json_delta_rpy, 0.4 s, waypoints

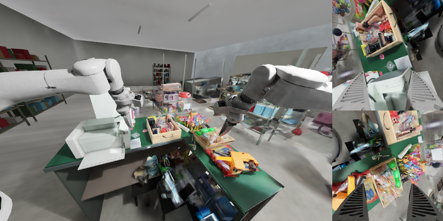R 540 -280 269, 53 0 -85, 85 0 53, 119. L 570 244 269, 53 0 -85, -85 0 -53, 119. Base. Camera 53 24 566, 91 2 -41, 4 -100 4

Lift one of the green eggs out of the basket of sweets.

{"right": {"position": {"x": 0.1, "y": 0.0, "z": 0.2}, "rotation": {"roll": 0.0, "pitch": 0.1, "yaw": -0.1}}, "left": {"position": {"x": 0.2, "y": 0.0, "z": 0.1}}, "base": {"forward": 19.6, "left": 0.6, "turn_left": -0.1}}
